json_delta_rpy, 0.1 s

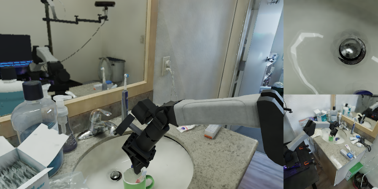R 584 101 -45, 45 26 -85, 49 -87 -1, 33. Camera 244 434 396, 68 -65 -34, -68 -73 4

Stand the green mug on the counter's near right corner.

{"arm": {"position": {"x": 0.1, "y": 0.0, "z": 0.6}}}
